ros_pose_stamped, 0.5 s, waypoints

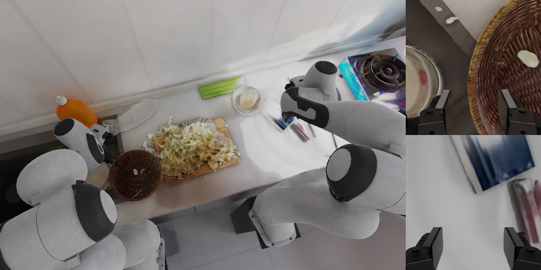R 322 -478 365, -5 3 -100, 3 -100 -3, 50. L 366 325 310, -8 -10 -99, -64 -76 13, 38. Camera -44 32 1372, 36 -11 -93, -28 -96 0
right_pose: {position: {x: 0.3223, y: -0.4782, z: 0.3651}, orientation: {x: -0.999, y: -0.016, z: 0.024, w: 0.015}}
right_gripper: {position: 0.0498}
left_pose: {position: {x: 0.3661, y: 0.3252, z: 0.3099}, orientation: {x: 0.938, y: -0.342, z: -0.022, w: 0.060}}
left_gripper: {position: 0.0377}

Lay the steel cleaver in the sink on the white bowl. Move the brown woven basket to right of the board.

right_pose: {position: {x: 0.3275, y: -0.5360, z: 0.3098}, orientation: {x: -0.985, y: -0.171, z: 0.037, w: -0.003}}
right_gripper: {position: 0.0500}
left_pose: {position: {x: 0.3668, y: 0.3239, z: 0.3104}, orientation: {x: 0.937, y: -0.343, z: -0.019, w: 0.058}}
left_gripper: {position: 0.0376}
